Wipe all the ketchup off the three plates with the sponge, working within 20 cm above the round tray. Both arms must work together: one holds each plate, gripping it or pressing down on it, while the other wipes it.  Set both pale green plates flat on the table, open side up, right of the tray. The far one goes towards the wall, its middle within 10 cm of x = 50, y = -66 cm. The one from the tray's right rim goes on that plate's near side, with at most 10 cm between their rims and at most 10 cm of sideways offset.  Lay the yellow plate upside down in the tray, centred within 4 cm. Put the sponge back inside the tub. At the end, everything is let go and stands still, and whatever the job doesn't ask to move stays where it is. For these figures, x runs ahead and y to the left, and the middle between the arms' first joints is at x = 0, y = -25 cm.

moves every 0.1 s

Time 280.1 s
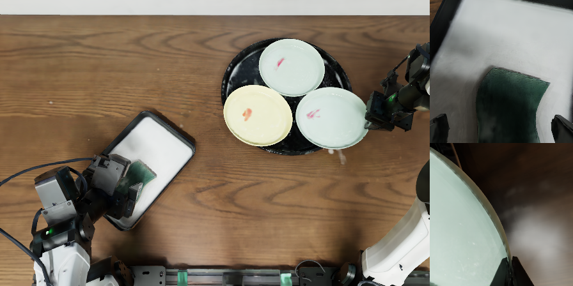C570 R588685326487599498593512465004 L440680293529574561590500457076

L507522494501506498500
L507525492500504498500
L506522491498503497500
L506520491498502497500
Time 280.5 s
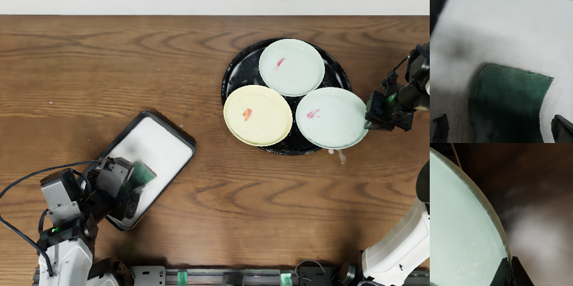C570 R588685326487599498593512465004 L440684293531574560589501454076

L505517493499501497500
L506518492499501497500
L506518491498501497500
L507518491497501497500
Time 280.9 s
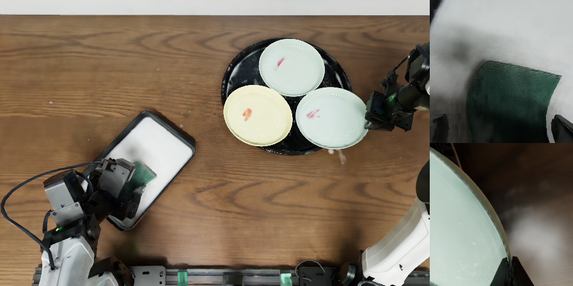C570 R588685326487599498593512465004 L440688293530573561589502454076

L507517492498501497500
L506515491498501497500
L506512490497501497500
L506510491497501497500
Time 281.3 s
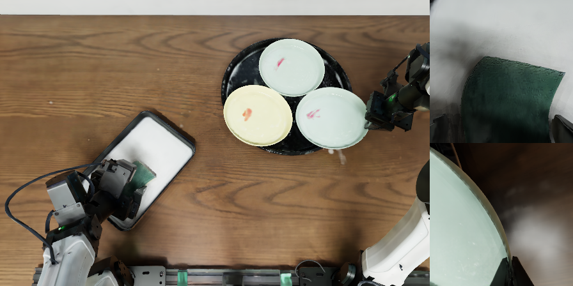C570 R588685326487599498593512465004 L440690293531573561589501454076

L506508492498501497500
L505508492498501497500
L505507492
L505506493
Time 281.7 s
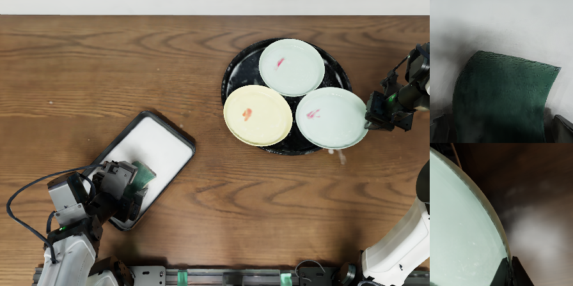C570 R588685326487599498593512465004 L441691292532574559588499453076

L504504496
L502501498
hold
hold
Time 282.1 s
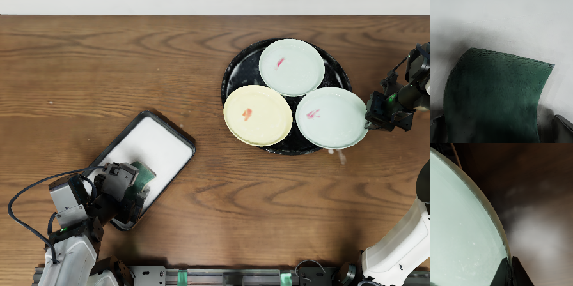C570 R588685326487599498593512465004 L442691291533574559588498453076

hold
hold
hold
L497502499500501500483
L495503498500503500483
